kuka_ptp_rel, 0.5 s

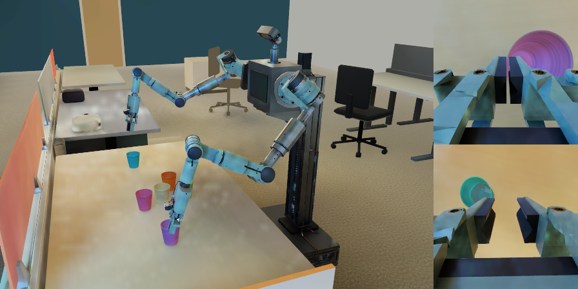R joints 148 -69 -68 -65 17 116 -22, 736 -432 204, 22 17 -96, 29 -95 -10, 25. L joints 45 76 -94 -70 -25 99 -5, 712 503 87, 25 -14 -96, -13 -99 11, 3. Torso joints 610. Base. Head 0 51. Camera 971 1742 884, -31 -89 -34, -94 33 0

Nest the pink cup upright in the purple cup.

R: GRIP(26.3)
L: GRIP(26.3)
